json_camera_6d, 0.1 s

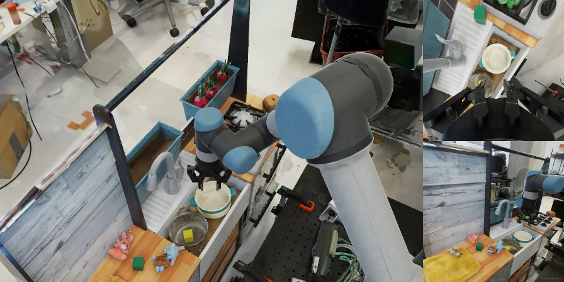R -6 138 1274, 1 68 73, 100 1 -2, 40. Camera 1269, 0 -65 -76
{"arm": {"position": [-0.006, 0.138, 1.274], "rotation": [0.017, -0.733, 0.680, 1.000, 0.008, -0.016], "gripper": 0.040}}

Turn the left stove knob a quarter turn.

{"arm": {"position": [0.041, 0.088, 1.303], "rotation": [0.145, -0.737, 0.660, 0.989, 0.106, -0.098], "gripper": 0.040}}
